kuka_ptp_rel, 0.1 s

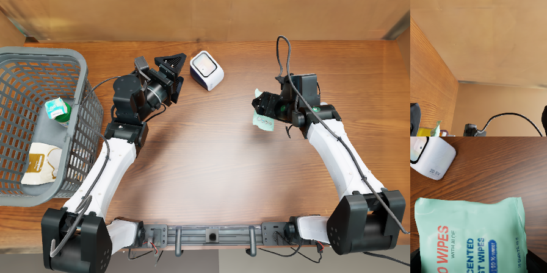R joints 4 88 63 -33 -19 23, 384 -164 158, 50 35 -79, -10 -89 -45, 71. L joints -10 82 54 18 27 -85, 427 90 303, 78 -61 -14, 10 -10 99, 93. Camera 29 34 896, 33 -1 -95, -2 -100 0

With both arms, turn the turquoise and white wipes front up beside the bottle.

R: PTP_REL {A1 0.29, A2 1.73, A3 0.01, A4 -0.02, A5 2.73, A6 -2.48}
R: GRIP(67.7)
L: PTP_REL {A1 0.03, A2 0.43, A3 2.60, A4 -4.26, A5 -3.11, A6 2.33}
L: GRIP(93.4)
